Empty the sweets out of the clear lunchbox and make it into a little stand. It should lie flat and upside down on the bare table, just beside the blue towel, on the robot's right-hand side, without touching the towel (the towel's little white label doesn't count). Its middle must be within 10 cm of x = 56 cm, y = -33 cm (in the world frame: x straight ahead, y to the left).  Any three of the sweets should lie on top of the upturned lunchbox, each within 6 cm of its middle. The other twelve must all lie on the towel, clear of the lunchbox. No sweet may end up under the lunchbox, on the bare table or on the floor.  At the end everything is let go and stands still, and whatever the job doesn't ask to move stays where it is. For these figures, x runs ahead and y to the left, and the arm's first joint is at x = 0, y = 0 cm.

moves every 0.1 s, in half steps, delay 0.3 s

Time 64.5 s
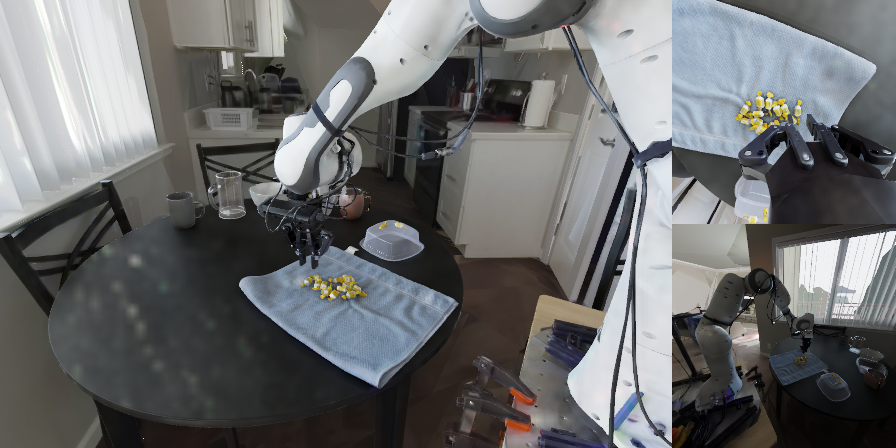C523 R484608436503600499412503547031e557474374

R483546504502504505500
R483532506500504504500
R483520506500504504500
R483518506500504504500
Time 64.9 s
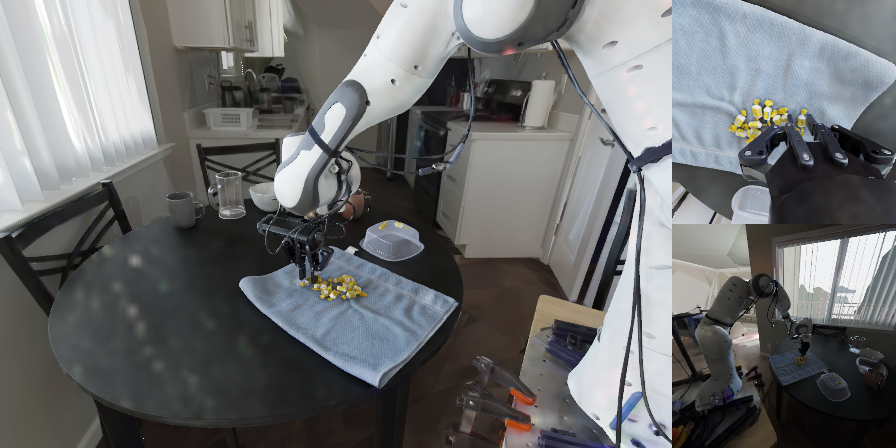C523 R484616435503600499412503548031e554477375

R483518506500504504500
R483518506500504504470
R483518506500504504470
R483516506500502504474
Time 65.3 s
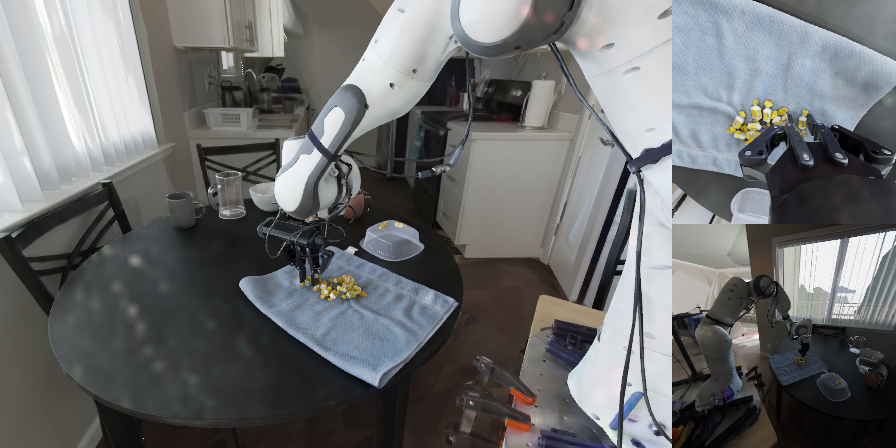C523 R484617435503600500412503548031e553478375

R487516506501500503484
R492512503501500503489
R497508501501500503489
R500508500500498500489
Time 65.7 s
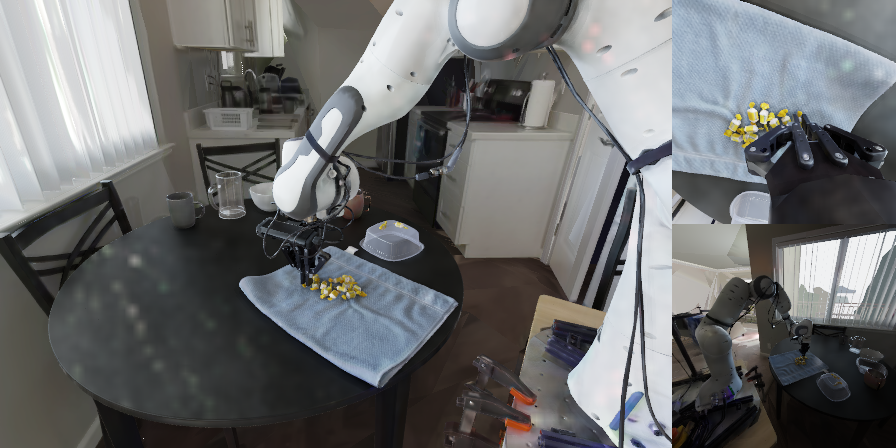C523 R483618436501600499413502549012e553479375

R501508498
R503508499
R503508499
R503508499
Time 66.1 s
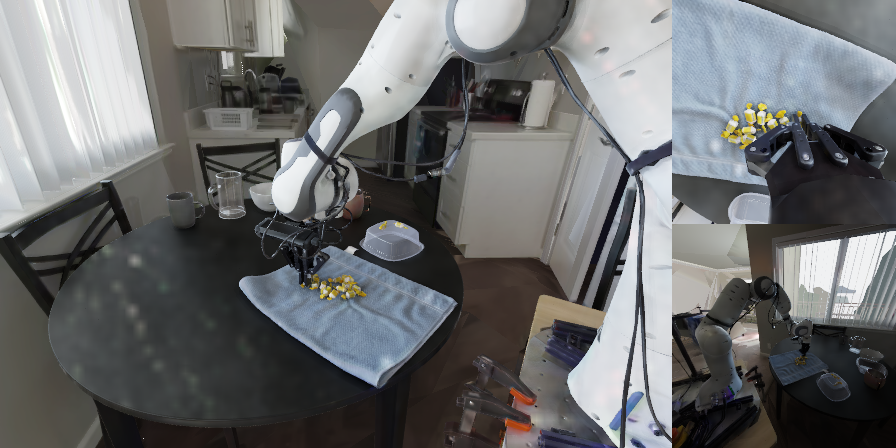C523 R482618436500600500413500550012e553479375

R503508499
R503508499
R503508499
R503508499
R503508499
R503508499
R503508499
R503508499
R503494499
R504478500
R518446509
R531414519
R567392542
R603378560
R642388577497496497490
R667404583495494496490
R679426581496494494490
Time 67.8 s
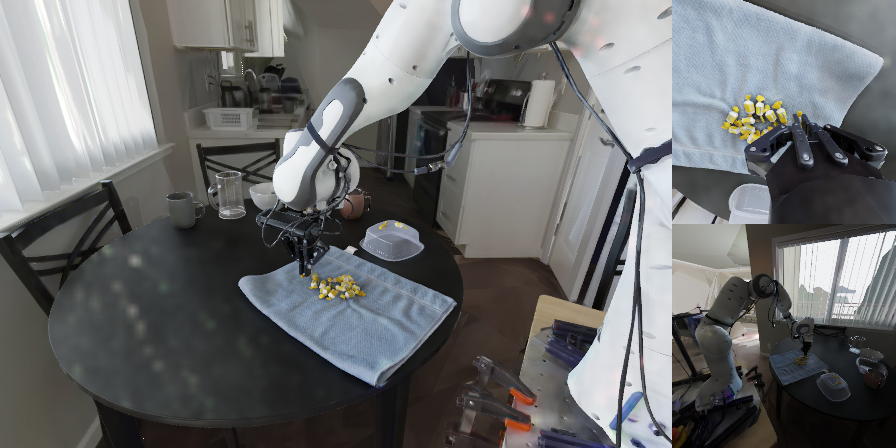C523 R484609443499600501414498551012e557476376

R678444579496492494490
R668456570496492494490
R660462568495492496490
R653466565495492496490
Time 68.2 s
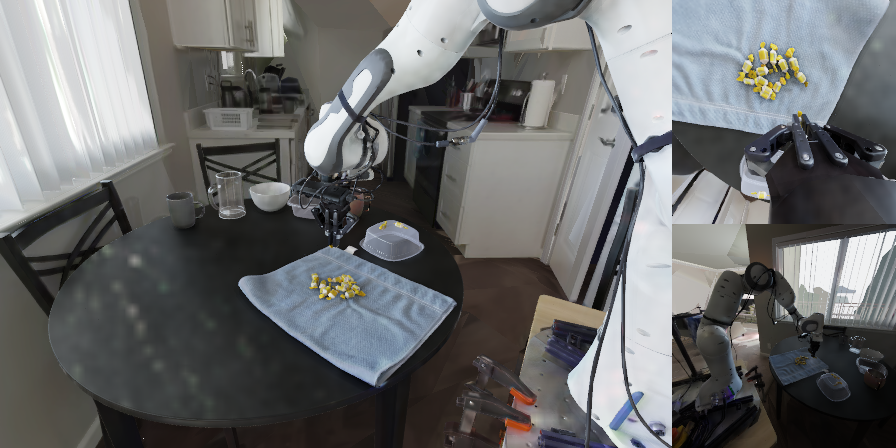C523 R503600459499600502415498552012e565470379

R647468564495492496490
R630480553494492498490
R614490545494492498490
R583504529494494500490
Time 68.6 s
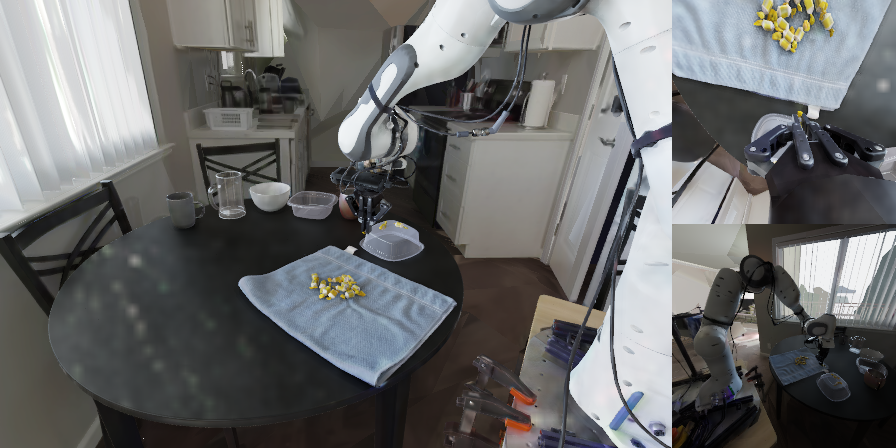C523 R527598476500600502415499552011e573468385

R558516516494494500490
R533526504494494500490
R513530499496494499490
R503524497498494499490
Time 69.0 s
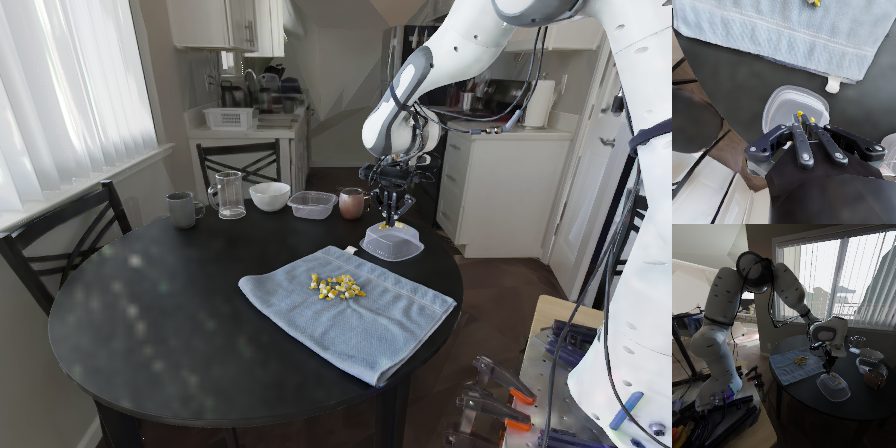C523 R543599484500600501414500552011e576468389

R498516499499494502490
R498504499499494502490
R500498500499494502490
hold
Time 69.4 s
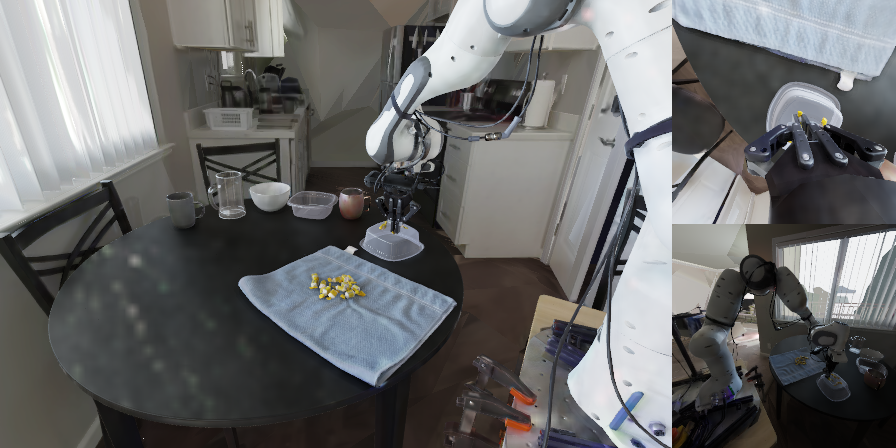C523 R544604484501600500414501551011e576470391

hold
hold
hold
hold
hold
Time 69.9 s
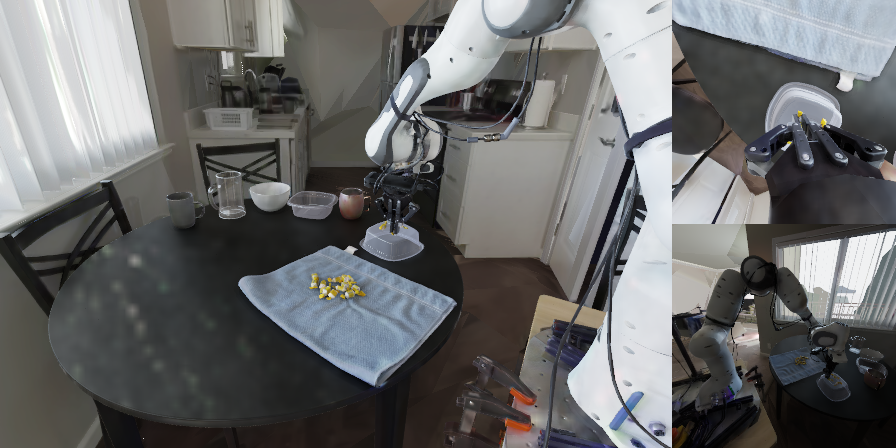C523 R544604484501600500414501551011e576471392

hold
hold
hold
hold
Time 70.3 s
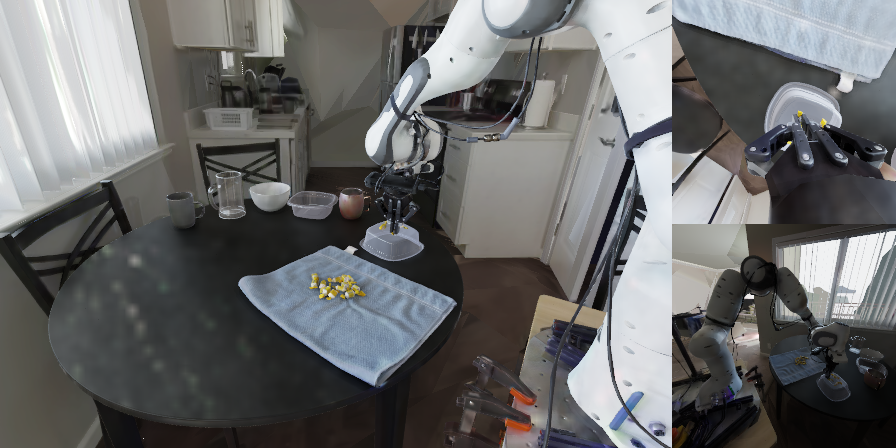C523 R544604484501600500413501549011e576471392

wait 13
R501500496500500500520
R501500496500500500520
R501500496500500500519
R498498499500500500509
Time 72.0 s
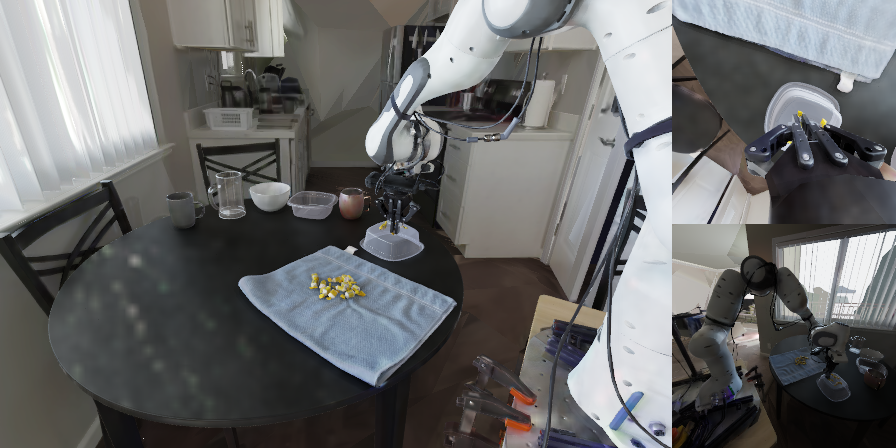C523 R544604484501600500413501549011e576471392

R496494500
R493494502
R495494502
R495494502
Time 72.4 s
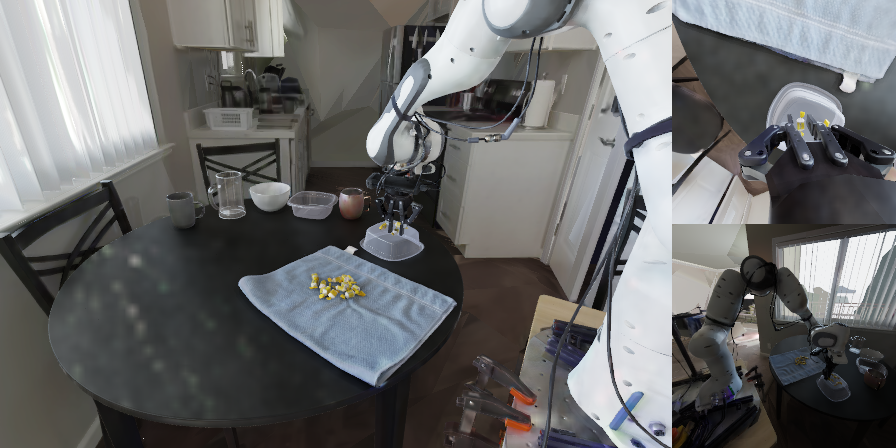C523 R545605483501600499413501549030e576471392

R497494503
R497496501
hold
R500482500
R500466500
R501424509500500500523
R505386515499500497523
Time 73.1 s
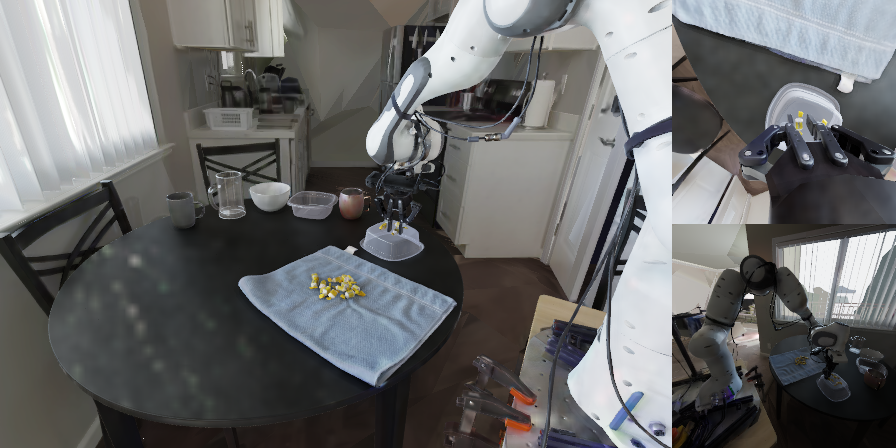C523 R544604483500600500413501549030e577470391

R514364542499500497540
R520358564500502496537
R521390566500502496536
R521428560498502495527
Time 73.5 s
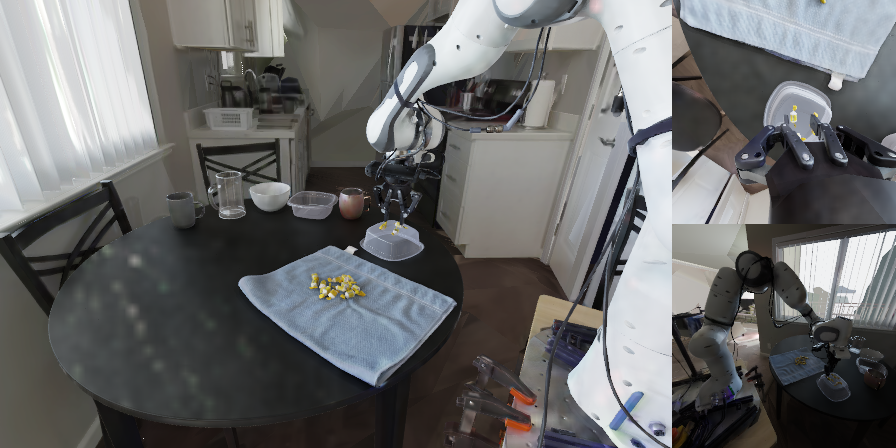C523 R543592486499600500412499548053e579467389

R517472539498502493517
R512500524497500492508
R509514514497500492500
R508518512498500493500
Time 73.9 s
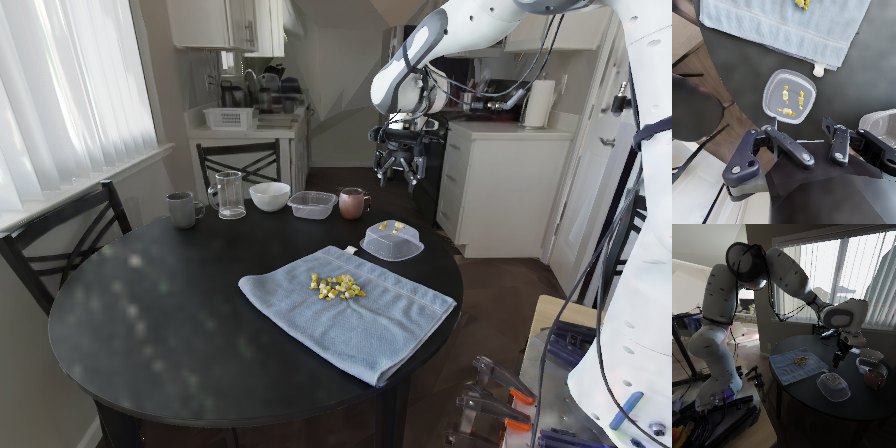C523 R545575494497600501413497549089e582464388

R508518512498500493500
R508514512498500493500
R506512511498500493500
R505508509
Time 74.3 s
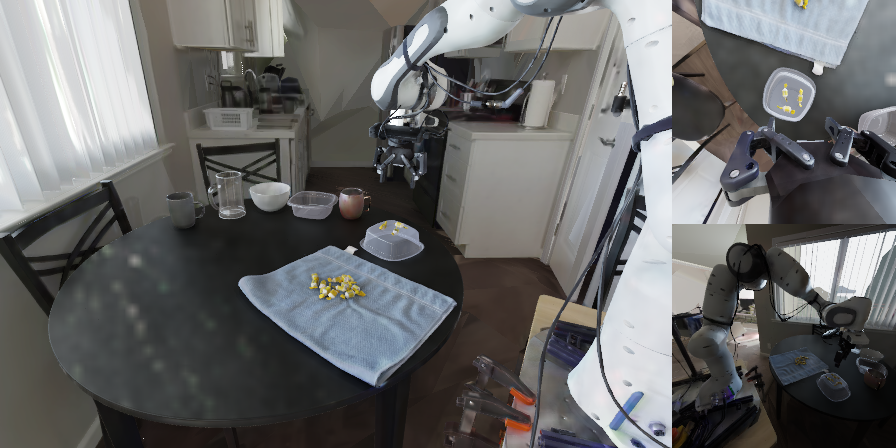C523 R545575495498600500413498549089e582465388

R504502506
hold
hold
R499496497
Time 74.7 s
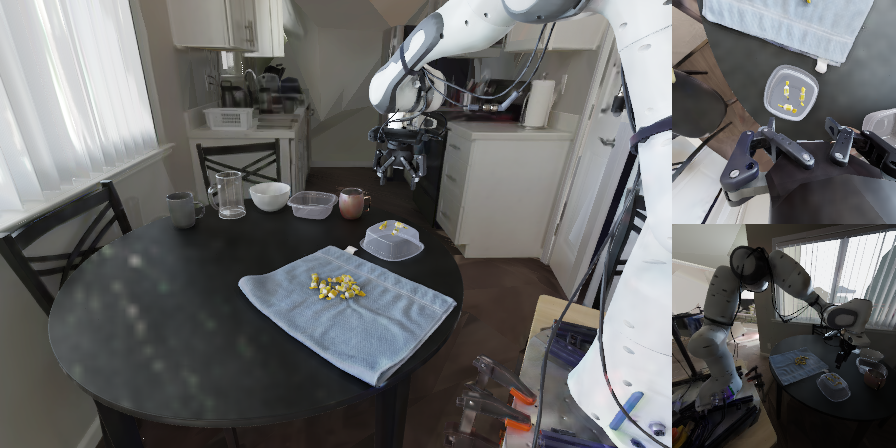C523 R546577496501600499413501548089e581466390

R500498496
R500498496
R500500496
R500500496
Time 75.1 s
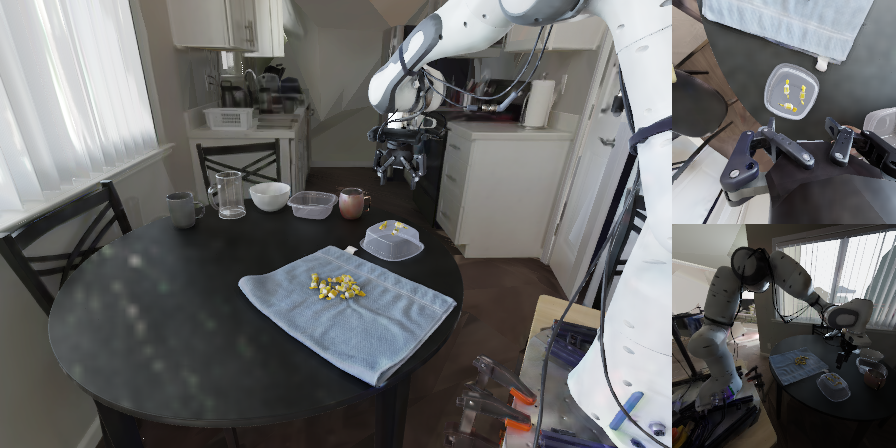C523 R546577497501600499413501549089e581467390

R500500496
R500500496
R500500496
R500500496
R500500496
R500500496
R500500496
R500500496
R500498496
R500498496
R499498497
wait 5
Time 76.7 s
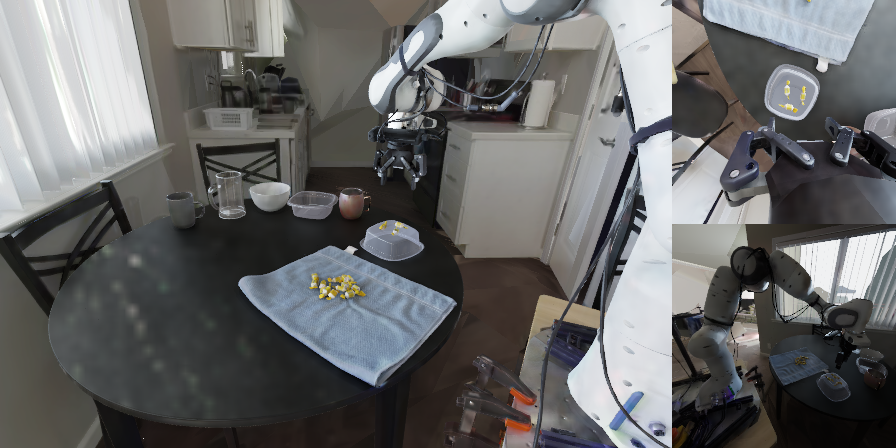C523 R546577496501600499413502549089e581467390

hold
hold
hold
hold
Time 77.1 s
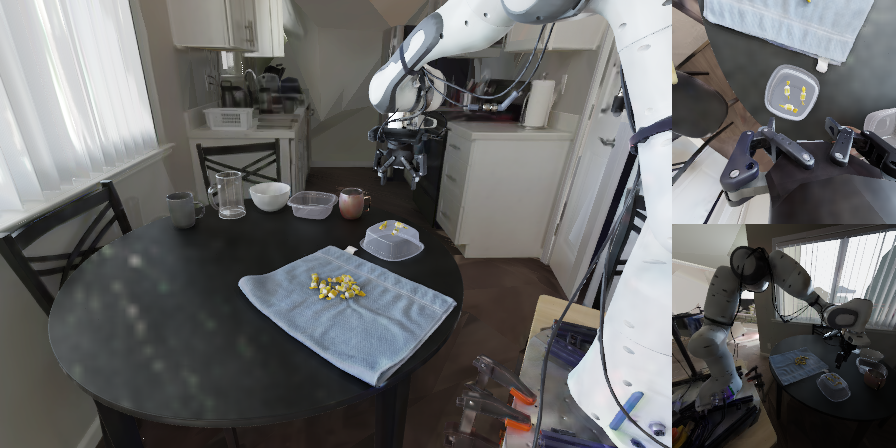C523 R546577496501600499413501549089e581466390

hold
hold
hold
hold
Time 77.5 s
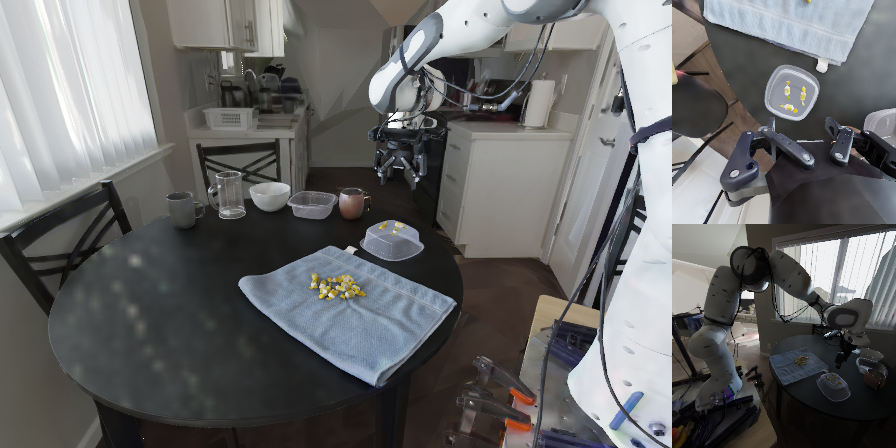C523 R546577496501600499413501549089e581466390

hold
hold
hold
hold
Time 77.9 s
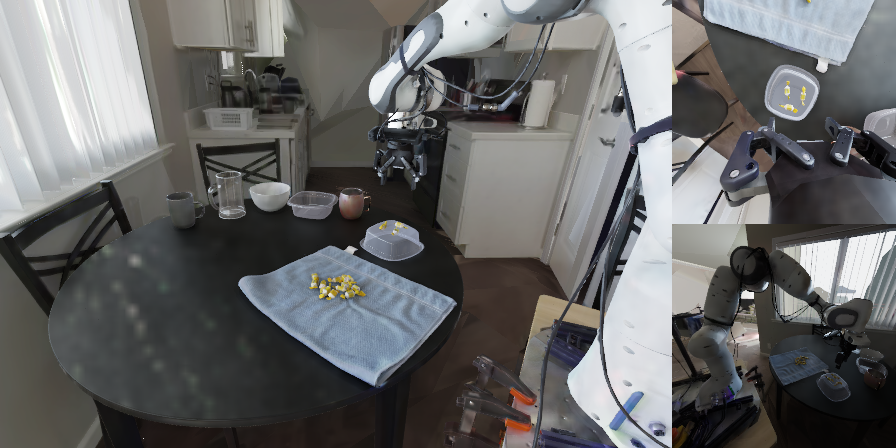C523 R546577496501600499413501549089e581466390

done
